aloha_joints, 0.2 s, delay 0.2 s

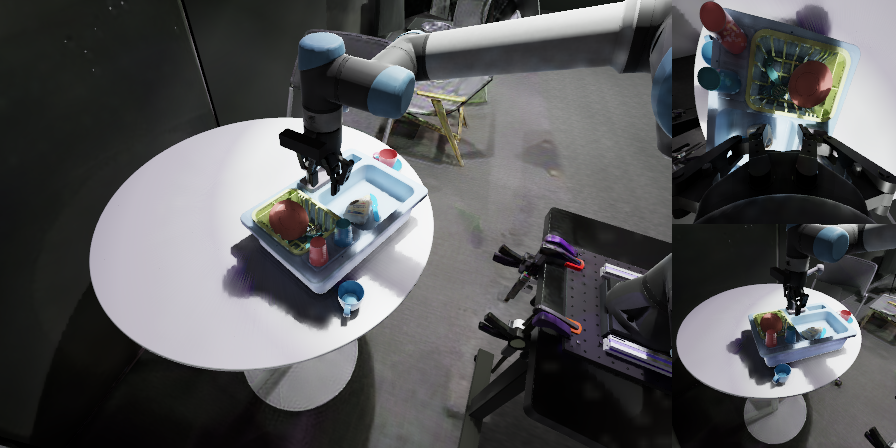R joints -184 -56 74 -108 -90 -88, 718 91 161, 0 0 -100, 99 -10 0, 46. Camera 436 586 658, 30 -60 -74, -89 -45 0
[-3.203, -0.980, 1.288, -1.880, -1.569, -1.530, 0.54]

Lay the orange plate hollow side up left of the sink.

[-3.097, -0.721, 0.846, -1.694, -1.572, -1.227, 0.54]
